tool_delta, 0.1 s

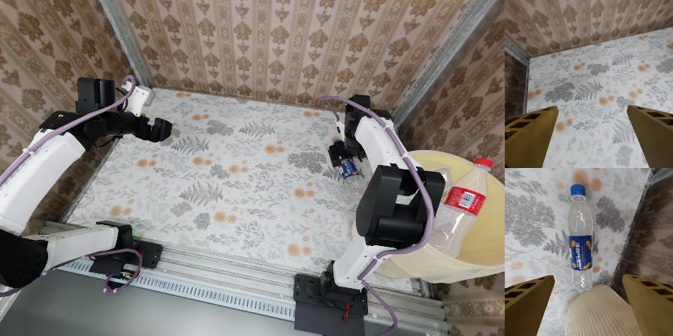R 333 615 435, 37 91 21, 91 -39 11, 92. L -288 505 484, 33 65 68, 90 0 -43, 93. Camera 751, 0 84 54, 100 0 0

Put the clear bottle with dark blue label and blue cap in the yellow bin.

R488486522506494497501 L500500500500500500501
